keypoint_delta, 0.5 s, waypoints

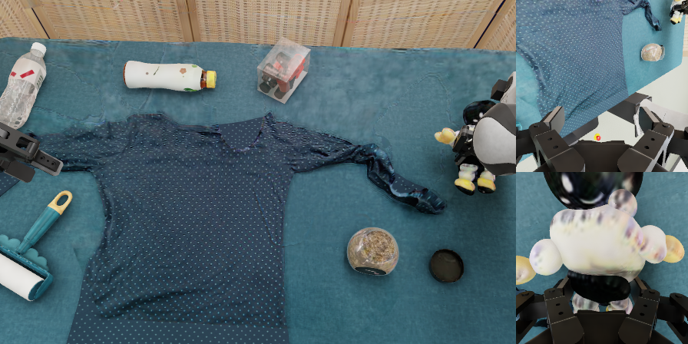R 436 795 395, 1 100 0, 93 -1 -36, 63. L -311 584 278, 63 77 -15, 74 -64 -18, 85. Camera 867, 0 90 43, 100 0 0

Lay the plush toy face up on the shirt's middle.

R444475500535499484462499514 L500500500497503501503497500
